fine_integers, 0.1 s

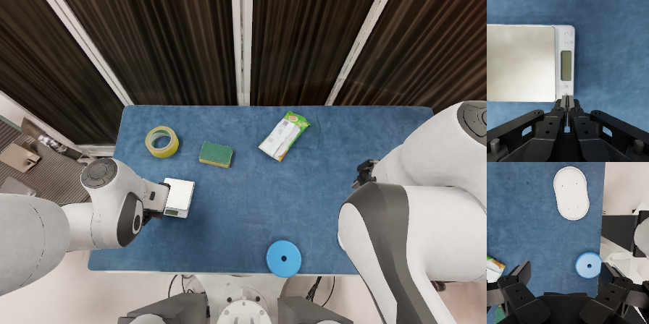R 322 -251 306, -2 -2 -100, -100 0 2, 85. L 361 273 45, 0 0 -100, -99 12 0, 1. Camera 194 -12 846, 38 2 -92, 3 -100 0
32197,-25058,30577,22048,-22063,16,8495,36087,27302,4514,20804,-23522,83,131

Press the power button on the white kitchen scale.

32196,-25058,30576,22048,-22062,16,8494,36199,27225,3311,20780,-23528,25,7
